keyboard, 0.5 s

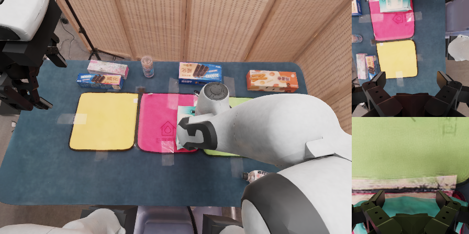R 120 805 271, 0 100 0, -4 0 -100, 85. L -234 325 197, 1 100 2, -10 2 -99, 85. Camera 833, 1 93 37, 100 -1 0

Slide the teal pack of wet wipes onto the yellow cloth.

R> a73 w4 L> r4
